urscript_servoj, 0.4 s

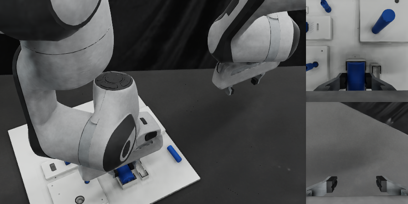R joints 7 19 -8 -132 6 151 17, 529 -266 105, 0 0 -100, 39 -92 0, 75. L joints -32 17 3 -157 -7 174 -1, 338 74 34, 0 0 -100, 39 -92 0, 32. Camera -123 48 706, 71 -7 -70, -10 -99 0
servoj([0.1263, 0.3358, -0.1439, -2.2991, 0.0963, 2.6337, 0.2893]) # right
rq_move(8) # right
servoj([-0.5651, 0.2897, 0.0559, -2.7438, -0.1137, 3.0321, -0.0153]) # left
rq_move(150) # left

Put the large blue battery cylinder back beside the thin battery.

rq_move(0) # right
servoj([-0.5796, 0.2521, 0.0705, -2.7589, -0.1074, 3.0093, -0.0214]) # left
rq_move(168) # left
